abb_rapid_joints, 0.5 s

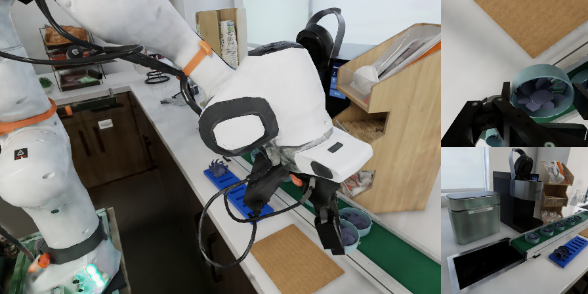R joints -3 -2 -39 -142 -4 160 9, 415 -370 108, 24 -23 -94, 74 67 2, 66. Camera 95 -566 488, 41 77 -48, 85 -52 -10
MoveAbsJ [-2.6,-2.1,-39.3,-141.7,-4.3,160.4,9.4], vmax, fine, tool0;
g_MoveTo 66.2;

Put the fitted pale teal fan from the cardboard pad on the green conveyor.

MoveAbsJ [-10.2,13.0,-33.9,-122.5,32.0,147.7,-53.5], vmax, fine, tool0;
g_MoveTo 25.8;
